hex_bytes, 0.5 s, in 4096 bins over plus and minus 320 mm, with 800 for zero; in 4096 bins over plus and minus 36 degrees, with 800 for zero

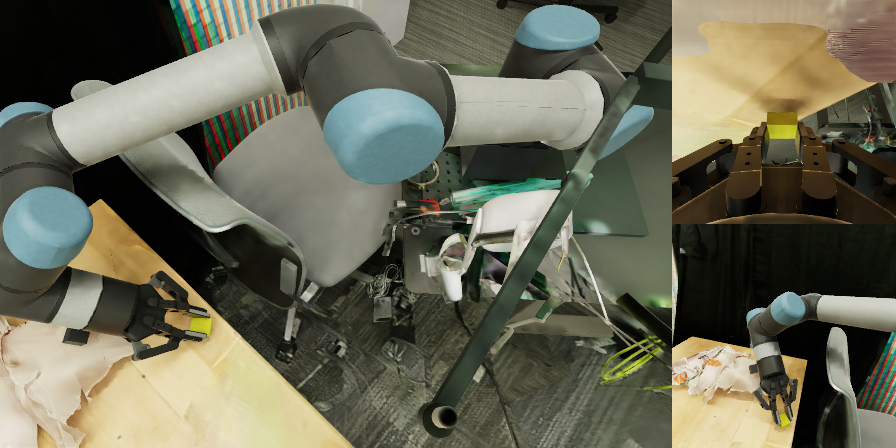R -216 674 171, 71 70 -2, 3 0 100, 24. Camera 689, 1 89 46, 100 -1 0

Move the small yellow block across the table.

7F17E78107F97FE7FAFEC
